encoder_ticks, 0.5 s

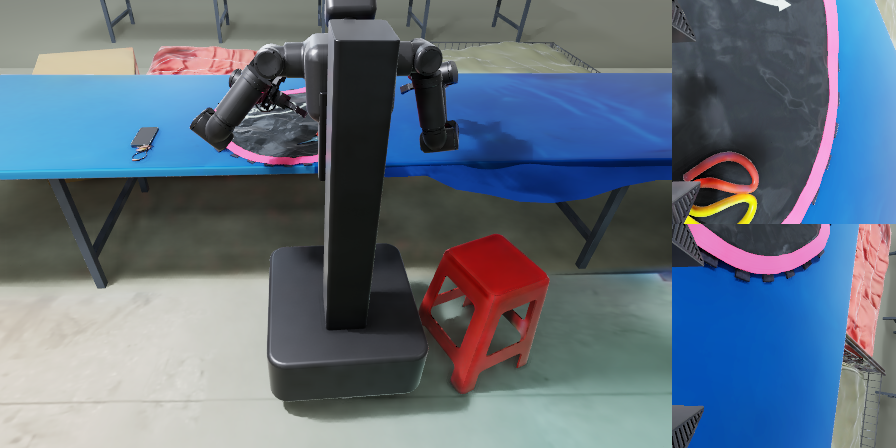R joints 3 -15 -21 -139 11 73 49, 489 -343 174, 80 22 -56, 28 -96 2, 108. L joints 7 42 -2 -135 20 57 -31, 426 149 106, 54 -55 -64, -75 -66 -6, 108. Camera -1329 154 894, 78 -8 -62, -8 -100 3
2088,1877,1804,464,2168,2879,2601,108,2130,2523,2028,508,2277,2692,1691,108

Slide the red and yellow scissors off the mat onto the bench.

2088,1877,1804,464,2168,2879,2601,108,2080,2596,1954,479,2285,2731,1627,108
